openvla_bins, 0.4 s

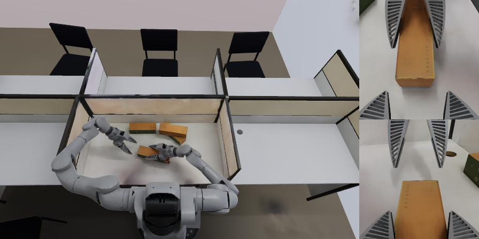R -224 239 1458, -82 11 55, 23 -83 51, 80. L -337 204 1443, 46 55 69, -24 83 -50, 81. Camera 1434, 3 -52 -85

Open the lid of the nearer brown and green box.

128 130 131 128 128 128 85 138 132 128 124 128 127 174
